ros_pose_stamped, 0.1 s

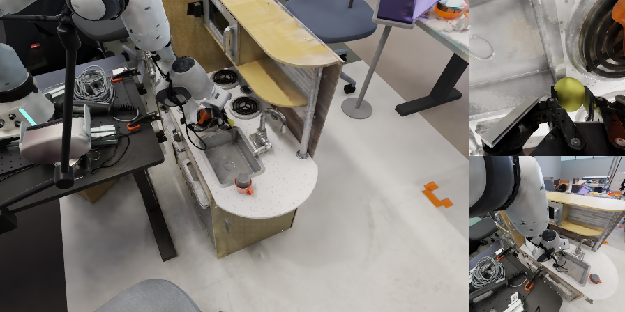R 622 -102 26, 40 1 -92, 16 98 8, 35. Camera 311 -945 945, 24 58 -78, 93 -37 0
pose: {position: {x: 0.6216, y: -0.1021, z: 0.0257}, orientation: {x: 0.089, y: 0.975, z: 0.023, w: 0.200}}
gripper: {position: 0.0353}

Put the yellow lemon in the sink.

pose: {position: {x: 0.6099, y: -0.1447, z: 0.0608}, orientation: {x: 0.091, y: 0.978, z: 0.005, w: 0.186}}
gripper: {position: 0.0000}
